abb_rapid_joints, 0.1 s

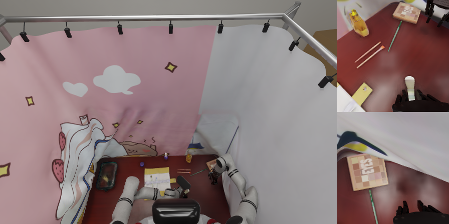R joints 37 88 -112 -72 57 87 107, 340 -289 70, 0 0 -100, -99 -17 0, 27. L joints -63 -118 158 80 148 55 -235, 275 -85 31, 28 -32 -90, -76 -65 0, 27. Camera -56 33 1316, 64 -2 -77, -3 -100 0
T_ROB_R: MoveAbsJ [37.5,87.8,-112.0,-71.7,57.0,87.1,106.6], vmax, fine, tool0;
T_ROB_R: g_MoveTo 27.0;
T_ROB_L: MoveAbsJ [-63.2,-117.7,158.1,80.0,148.5,55.2,-235.4], vmax, fine, tool0;
T_ROB_L: g_MoveTo 27.3;

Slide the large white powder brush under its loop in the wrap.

T_ROB_R: g_MoveTo 27.7;
T_ROB_L: MoveAbsJ [-64.4,-120.5,157.7,73.2,146.9,51.7,-233.2], vmax, fine, tool0;
T_ROB_L: g_MoveTo 28.5;
